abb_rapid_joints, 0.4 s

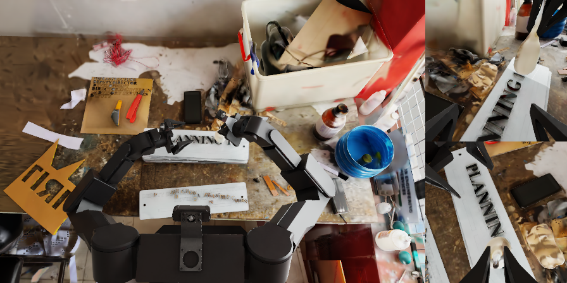R joints -49 35 40 -107 -70 15 77, 436 -83 217, 27 61 -74, 92 -39 1, 14. L joints 32 -35 -38 101 55 -26 -33, 446 49 169, 40 -87 -28, -91 -41 0, 77. Camera -7 -44 1234, 37 -1 -93, 1 -100 1
T_ROB_R: MoveAbsJ [-49.3,35.3,40.2,-107.3,-70.0,14.9,77.2], vmax, fine, tool0;
T_ROB_R: g_MoveTo 13.6;
T_ROB_L: MoveAbsJ [32.4,-34.6,-37.9,101.1,54.6,-25.7,-32.9], vmax, fine, tool0;
T_ROB_L: g_MoveTo 77.4;

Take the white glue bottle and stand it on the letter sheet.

T_ROB_R: MoveAbsJ [-56.9,27.4,48.9,-97.7,-70.0,17.7,74.4], vmax, fine, tool0;
T_ROB_R: g_MoveTo 0.0;
T_ROB_L: g_MoveTo 78.1;
